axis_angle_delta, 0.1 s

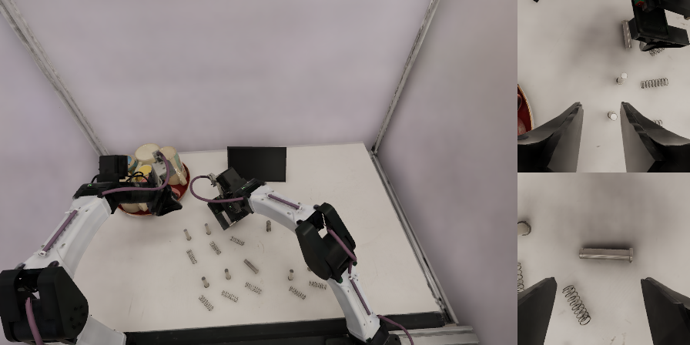R 399 37 60, 40 35 -85, 60 -80 -4, 80. L 387 195 194, 39 -74 -55, -88 -48 2, 37. Camera -105 -46 859, 66 -1 -75, -5 -100 -3

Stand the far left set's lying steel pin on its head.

right position: 1.7 0.4 -0.5; rotation: 0.14 -0.97 -0.19 5.4; gripper: 8.0
left position: 0.1 0.1 -0.2; rotation: 0.61 0.26 0.75 0.4; gripper: 3.7
